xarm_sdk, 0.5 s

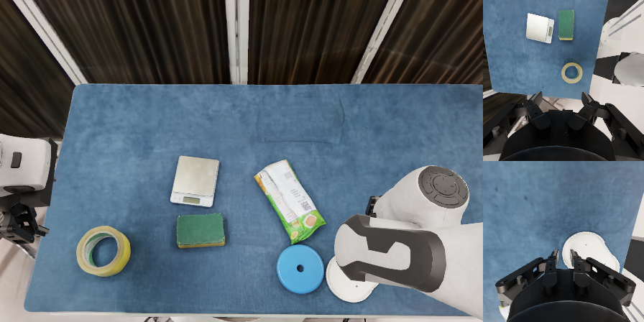R 361 -297 36, 0 -1 -100, -100 -6 0, 26. L 347 327 254, 1 0 -100, -99 -10 -1, 85. Camera 184 -13 848, 39 1 -92, 3 -100 0
right.set_servo_cartesian([360.8, -296.8, 35.7, 179.9, -0.6, -86.6])
right.set_gripper_position(263)
left.set_servo_cartesian([346.5, 327.3, 254.3, -179.5, -0.3, -84.0])
left.set_gripper_position(849)

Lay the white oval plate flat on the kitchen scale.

right.set_servo_cartesian([363.1, -293.4, 27.0, 180.0, -0.1, -86.7])
right.set_gripper_position(2)
left.set_servo_cartesian([346.4, 338.2, 242.7, -179.9, 0.4, -84.5])
